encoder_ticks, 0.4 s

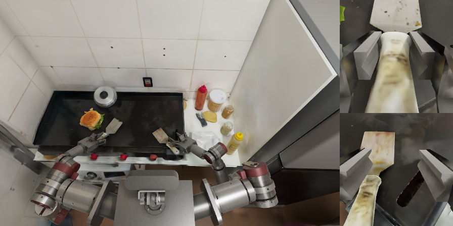R joints 119 -92 -100 -120 13 93 0, 394 -84 268, 64 48 -60, 60 -80 0, 52. L joints 97 75 -85 -129 -13 65 -6, 429 386 224, 71 -34 -61, -45 -89 -2, 31. Camera -148 -45 1383, 55 -1 -84, -1 -100 1
3399,1004,906,687,2198,3103,2048,52,3150,2906,1086,580,1896,2793,1980,31

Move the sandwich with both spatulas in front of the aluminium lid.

3399,1004,906,687,2198,3103,2048,53,3064,3107,1174,648,2246,2872,1830,0
